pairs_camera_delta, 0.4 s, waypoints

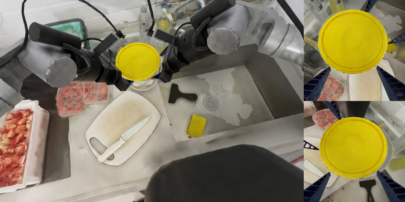R 20 -127 623, -61 13 79, 30 -88 37, 103. L -104 -102 611, 46 -10 88, 69 66 -28, 103. Camera 917, 0 -39 -92

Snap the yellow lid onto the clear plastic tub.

R: position x=-2 y=-8 z=+2 rotation rx=-0.2 ry=-0.6 rz=-0.2 | L: position x=+10 y=-10 z=+3 rotation rx=+0.1 ry=+0.8 rz=+0.4
